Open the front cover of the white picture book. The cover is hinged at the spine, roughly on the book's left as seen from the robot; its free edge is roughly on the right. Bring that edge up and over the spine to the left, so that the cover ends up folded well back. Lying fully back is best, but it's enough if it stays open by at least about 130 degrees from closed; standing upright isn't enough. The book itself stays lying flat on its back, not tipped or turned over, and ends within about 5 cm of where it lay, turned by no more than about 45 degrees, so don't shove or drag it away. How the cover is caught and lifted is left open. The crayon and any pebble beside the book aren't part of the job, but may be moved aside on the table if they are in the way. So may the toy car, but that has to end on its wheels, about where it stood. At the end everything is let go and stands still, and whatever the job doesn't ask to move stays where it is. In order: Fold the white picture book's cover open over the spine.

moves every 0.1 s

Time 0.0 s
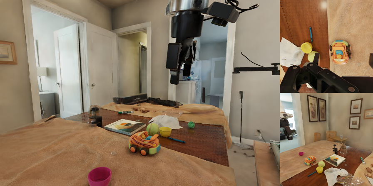C507 R530507351501596529440523424088e643413308

R495503514499505501460
R491507527499511502460
R486510541498516503460
R486510537498514502460
R482510539498514502460
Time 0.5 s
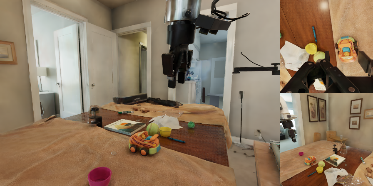C507 R529509359502596527431521431051e638411309

R479509540498515502460
R476509544498517503460
R480507536499514502463
R479508538498515502472
R478509540498516502482
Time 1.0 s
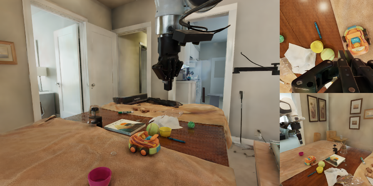C507 R524513372505597524419518444004e627408315

R476509545498518503492
R479508537499514502500
R479509539498515502500
R478510540498516503500
R476511546498518503500
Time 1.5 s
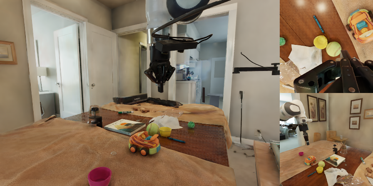C507 R520517385506598521410514459000e617407325

R480509538499514503500
R479511540499514503500
R478512541499516503500
R477513546498518503500
R480510538498514502500
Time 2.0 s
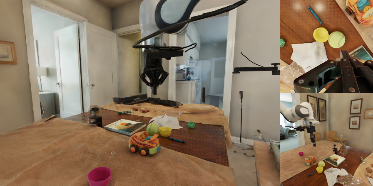C507 R515521399507598518404511476000e608408336

R479512541498515502500
R478513543499516503500
R477514547499518503500
R481511539499514502500
R480513540499514502500
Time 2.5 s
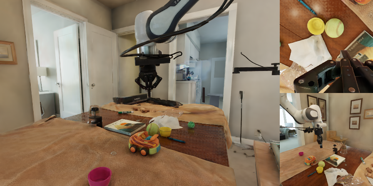C507 R510526412507599514401508493000e601411349

R480514542498516502500
R479515546498518503500
R482512539499515502500
R483514541499515501500
R482515542499516501500
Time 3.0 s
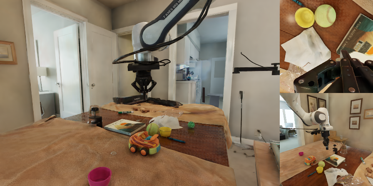C507 R505531424505599511401504510000e595416360

R481516546498518502500
R484513538499514501500
R484515539498515501500
R484517540498516500500
R482518544498518501500
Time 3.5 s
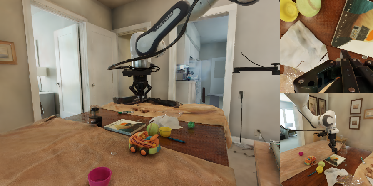C507 R501537437504600508404501528000e589423370

R485515536498515500500
R484517537498515500500
R482519537498517501500
R480521541498519501500
R483517533498515501500
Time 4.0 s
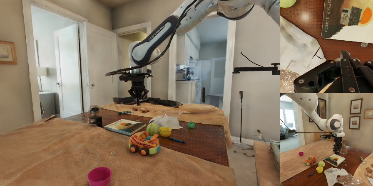C507 R497544450503600507411500545000e584433379

R482520534498511501500
R481522534498507500500
R481523536498505500500
R483519531498504500500
R484519528498503500500
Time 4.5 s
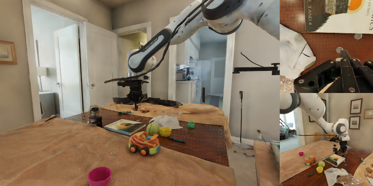C507 R494552460503600505414500551000e579443385

R486517525
R487515522
R489512519
R490510517
R492507514
